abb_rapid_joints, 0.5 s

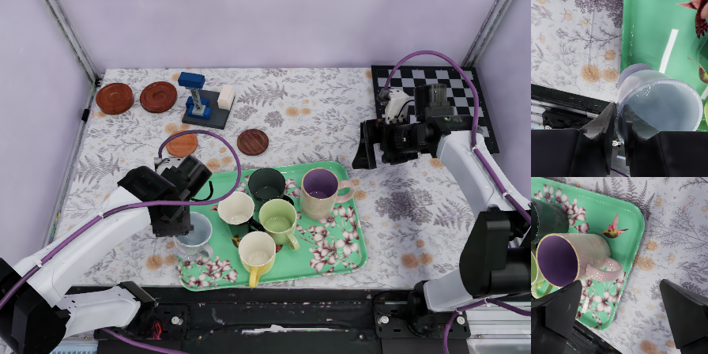R joints 2 85 67 -41 -29 -8, 329 -212 161, 43 51 -75, 40 -85 -35, 89. L joints -37 67 55 -68 -21 -41, 170 228 133, 34 19 -92, 14 -98 -15, 7. Camera -182 7 948, 51 2 -86, 0 -100 -3
T_ROB_R: MoveAbsJ [2.4,84.6,66.7,-41.3,-29.5,-7.8], vmax, fine, tool0;
T_ROB_R: g_MoveTo 88.5;
T_ROB_L: MoveAbsJ [-37.0,66.6,54.7,-68.3,-21.2,-41.4], vmax, fine, tool0;
T_ROB_L: g_MoveTo 6.8;

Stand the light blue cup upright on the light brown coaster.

T_ROB_R: g_MoveTo 88.6;
T_ROB_L: MoveAbsJ [-20.2,73.6,64.6,-60.3,-20.3,-34.2], vmax, fine, tool0;
T_ROB_L: g_MoveTo 0.0;
